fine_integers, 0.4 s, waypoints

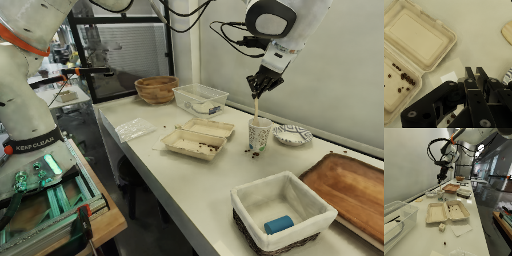R 647 -327 212, 21 48 -85, 87 -49 -6, 11. Camera 34 -681 430, 57 68 -45, 75 -66 -5
64684,-32716,21178,-23792,-13643,-6233,1113

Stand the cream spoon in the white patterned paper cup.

65243,-33040,17022,-23872,-13853,-6382,0
